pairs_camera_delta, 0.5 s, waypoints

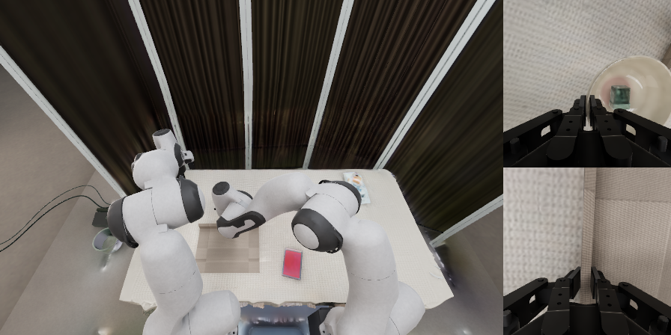R -104 289 1104, 4 64 77, 0 77 -64, 12. L -337 96 1126, 9 73 68, 39 60 -70, 4. Camera 1067, -3 -64 -77

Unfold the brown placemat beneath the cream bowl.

R: position x=-6 y=-5 z=+1 rotation rx=+0.2 ry=-1.4 rz=-0.7 grip=-12 | L: position x=+0 y=+1 z=+0 rotation rx=+0.0 ry=-0.1 rz=+0.0 grip=-4
